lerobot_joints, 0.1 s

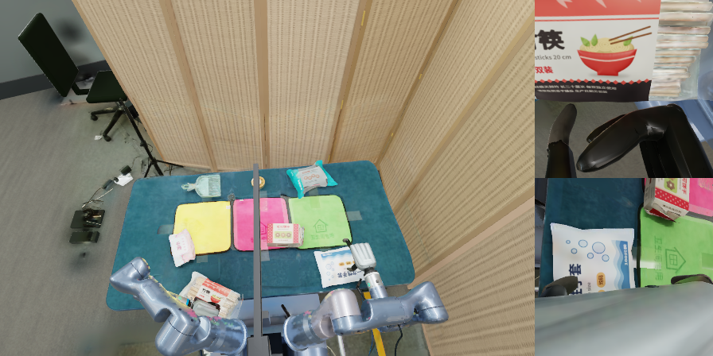R joints 3 -69 0 -95 -91 84 -9, 284 -367 127, 32 46 -83, 93 2 37, 104, tips -13 66 140, -17 158 142, -28 81 97, -43 83 85, -57 80 72. L joints -44 -81 28 -68 150 72 35, 111 232 13, 1 3 -100, -48 -87 -3, 103, tips 14 63 142, 19 156 142, 37 80 103, 46 81 82, 59 86 68. Camera -122 -18 1328, 57 -2 -82, -7 -100 -2
{"right_j1.pos": 2.8, "right_j2.pos": -68.6, "right_j3.pos": -0.5, "right_j4.pos": -94.5, "right_j5.pos": -91.2, "right_j6.pos": 84.1, "right_j7.pos": -9.4, "right_grip.pos": 100, "right_thumb_x.pos": -13.1, "right_thumb_y.pos": 66.2, "right_thumb_z.pos": 140.2, "right_index_x.pos": -16.6, "right_index_y.pos": 157.7, "right_index_z.pos": 141.7, "right_middle_x.pos": -28.0, "right_middle_y.pos": 81.2, "right_middle_z.pos": 96.7, "right_ring_x.pos": -43.4, "right_ring_y.pos": 82.9, "right_ring_z.pos": 85.2, "right_little_x.pos": -57.4, "right_little_y.pos": 80.2, "right_little_z.pos": 72.2, "left_j1.pos": -43.6, "left_j2.pos": -81.4, "left_j3.pos": 28.3, "left_j4.pos": -68.2, "left_j5.pos": 150.1, "left_j6.pos": 71.7, "left_j7.pos": 35.2, "left_grip.pos": 100, "left_thumb_x.pos": 14.2, "left_thumb_y.pos": 63.4, "left_thumb_z.pos": 142.2, "left_index_x.pos": 18.5, "left_index_y.pos": 155.9, "left_index_z.pos": 142.2, "left_middle_x.pos": 37.4, "left_middle_y.pos": 80.2, "left_middle_z.pos": 103.0, "left_ring_x.pos": 45.7, "left_ring_y.pos": 81.2, "left_ring_z.pos": 82.0, "left_little_x.pos": 58.9, "left_little_y.pos": 85.8, "left_little_z.pos": 67.7}

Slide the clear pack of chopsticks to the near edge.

{"right_j1.pos": 2.8, "right_j2.pos": -68.6, "right_j3.pos": -0.5, "right_j4.pos": -94.5, "right_j5.pos": -91.2, "right_j6.pos": 84.1, "right_j7.pos": -9.4, "right_grip.pos": 100, "right_thumb_x.pos": -13.1, "right_thumb_y.pos": 66.2, "right_thumb_z.pos": 140.2, "right_index_x.pos": -16.6, "right_index_y.pos": 157.8, "right_index_z.pos": 141.7, "right_middle_x.pos": -28.0, "right_middle_y.pos": 81.2, "right_middle_z.pos": 96.7, "right_ring_x.pos": -43.4, "right_ring_y.pos": 82.9, "right_ring_z.pos": 85.2, "right_little_x.pos": -57.4, "right_little_y.pos": 80.2, "right_little_z.pos": 72.2, "left_j1.pos": -44.1, "left_j2.pos": -81.3, "left_j3.pos": 27.5, "left_j4.pos": -69.1, "left_j5.pos": 148.5, "left_j6.pos": 70.8, "left_j7.pos": 34.3, "left_grip.pos": 100, "left_thumb_x.pos": 14.2, "left_thumb_y.pos": 63.4, "left_thumb_z.pos": 142.2, "left_index_x.pos": 18.5, "left_index_y.pos": 155.9, "left_index_z.pos": 142.1, "left_middle_x.pos": 37.4, "left_middle_y.pos": 80.2, "left_middle_z.pos": 103.0, "left_ring_x.pos": 45.7, "left_ring_y.pos": 81.2, "left_ring_z.pos": 82.0, "left_little_x.pos": 58.9, "left_little_y.pos": 85.8, "left_little_z.pos": 67.7}
